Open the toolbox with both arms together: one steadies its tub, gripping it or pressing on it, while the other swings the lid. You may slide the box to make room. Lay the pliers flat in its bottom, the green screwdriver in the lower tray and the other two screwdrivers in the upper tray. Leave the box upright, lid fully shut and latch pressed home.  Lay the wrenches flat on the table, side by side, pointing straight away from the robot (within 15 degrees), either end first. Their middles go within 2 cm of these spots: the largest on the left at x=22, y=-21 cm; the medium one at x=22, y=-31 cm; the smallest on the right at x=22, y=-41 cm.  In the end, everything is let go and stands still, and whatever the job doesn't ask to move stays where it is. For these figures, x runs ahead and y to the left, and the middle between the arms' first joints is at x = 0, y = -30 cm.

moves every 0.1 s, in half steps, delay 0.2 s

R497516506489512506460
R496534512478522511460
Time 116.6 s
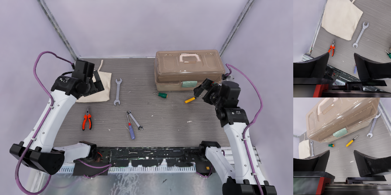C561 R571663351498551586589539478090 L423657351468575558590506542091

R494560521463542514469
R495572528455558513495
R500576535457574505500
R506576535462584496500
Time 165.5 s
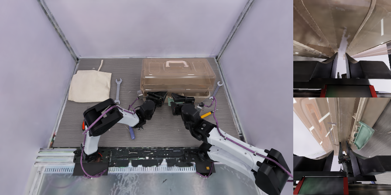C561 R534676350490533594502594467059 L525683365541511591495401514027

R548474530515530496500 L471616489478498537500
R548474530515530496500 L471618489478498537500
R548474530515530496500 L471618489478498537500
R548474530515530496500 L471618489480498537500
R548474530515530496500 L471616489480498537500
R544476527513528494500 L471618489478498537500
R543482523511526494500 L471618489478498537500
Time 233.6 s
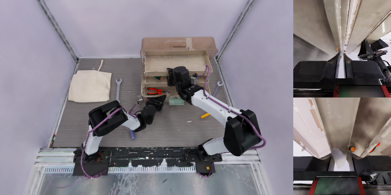C561 R529665387499545589503589455042 L523690362536513592500401514013

R499460516516500501490 L487546516491496521490
R498462514516498501490 L487546516491496521490
R500462514516498501490 L487546516491496521490
R498462514516498501490 L487546516491496521490
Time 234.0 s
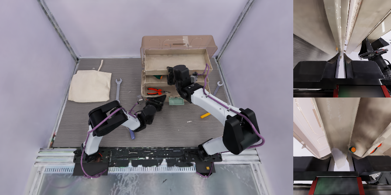C561 R529664388499545589503589455042 L523690362536513592500401514013

R498462514516498501490 L487546516491496521490
R500462514516498501490 L487546516491496521490
R499470508516498501490 L490526511491496521490
R499480504516498501490 L493508505491496521490
R499480504516500501525 L494494501491496521490
R499480504516500501525 L497478495493496519490
R501470480513502504522 L496480497495496517528
R505478446504504511500 L494484497498496514527
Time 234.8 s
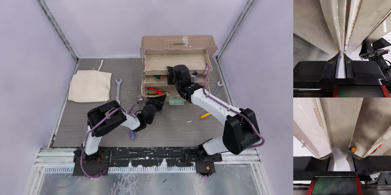C561 R529663389499542591506590458054 L523690362536516592502401517014

R507470420502506514500 L486478475498496510524
R506460402501506518500 L484454451
R505452395499506520500 L464438433503498494500
R506474391489508516500 L451430427505498493500
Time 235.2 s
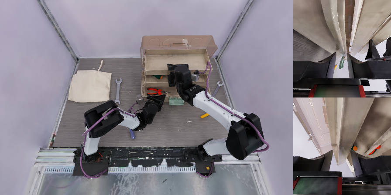C561 R529656384499537593511592464067 L521693360532523592512403520040

R535540388464510494500 L419408440505496495500
R561584388448512473500 L390396454506496499500
R599628403432514458500 L374402465504498523500
R618658412421514449500 L368422474504500549500
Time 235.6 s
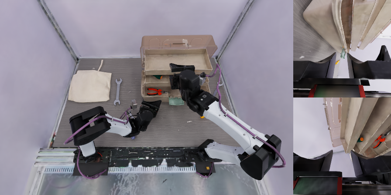C561 R530642370499531595511595469067 L512688349533525591517404521040

R627686415409510447500 L371456483500504575500
R633696416401508447500 L370492479493508594500
R626694409397502461480 L368512474485512603500
R617690404393498472480 L371506473479516602500
